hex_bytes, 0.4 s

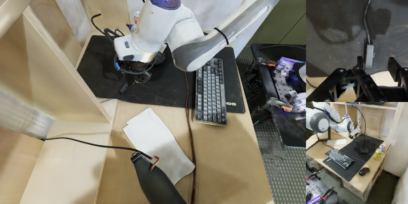R -104 496 374, -39 92 7, 83 38 -41, 45. Camera 586, -1 88 47, 100 1 0

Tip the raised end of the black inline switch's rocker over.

80481399C8008008009D8
